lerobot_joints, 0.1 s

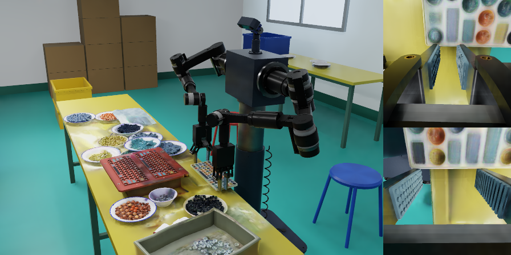R joints -24 85 -83 66 87 -16, 259 -49 32, 0 -2 -100, 100 9 0, 62. L joints 19 34 -115 107 -81 -156, 276 259 37, 0 1 -100, -100 -10 0, 20. Camera 945 1677 899, -32 -88 -34, -94 34 0
{"right_j1.pos": -24.2, "right_j2.pos": 85.1, "right_j3.pos": -83.4, "right_j4.pos": 66.1, "right_j5.pos": 86.5, "right_j6.pos": -15.9, "right_grip.pos": 74, "left_j1.pos": 19.4, "left_j2.pos": 34.0, "left_j3.pos": -115.1, "left_j4.pos": 106.8, "left_j5.pos": -80.5, "left_j6.pos": -156.5, "left_grip.pos": 24}

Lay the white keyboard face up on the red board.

{"right_j1.pos": -23.2, "right_j2.pos": 84.2, "right_j3.pos": -84.6, "right_j4.pos": 67.1, "right_j5.pos": 85.9, "right_j6.pos": -15.7, "right_grip.pos": 76, "left_j1.pos": 18.5, "left_j2.pos": 33.4, "left_j3.pos": -115.5, "left_j4.pos": 105.5, "left_j5.pos": -80.4, "left_j6.pos": -156.1, "left_grip.pos": 26}
